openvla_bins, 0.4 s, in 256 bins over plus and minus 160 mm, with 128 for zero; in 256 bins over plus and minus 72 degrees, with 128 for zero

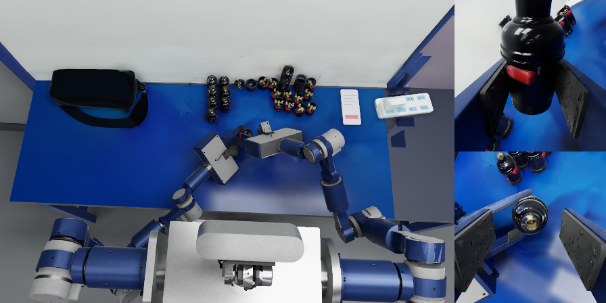R 80 -52 1219, -44 -19 88, 89 -26 39, 53. L 51 -61 1279, 63 -64 44, 49 77 42, 35. Camera 1297, 1 -30 -95

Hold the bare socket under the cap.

132 127 126 126 126 128 159 126 127 131 127 129 128 0
